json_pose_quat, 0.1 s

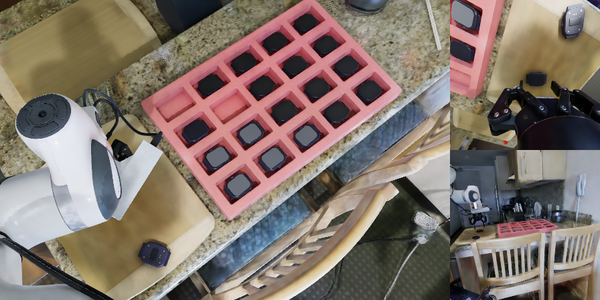R 525 190 56, 0 0 -100, -87 49 0, 76. Camera 308 -38 848, 35 0 -94, 0 -100 0
{"arm": {"position": [0.525, 0.190, 0.056], "rotation": [0.001, 0.507, -0.862, -0.002], "gripper": 0.076}}

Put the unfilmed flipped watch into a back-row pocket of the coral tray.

{"arm": {"position": [0.525, 0.190, 0.055], "rotation": [0.000, 0.508, -0.861, -0.002], "gripper": 0.075}}
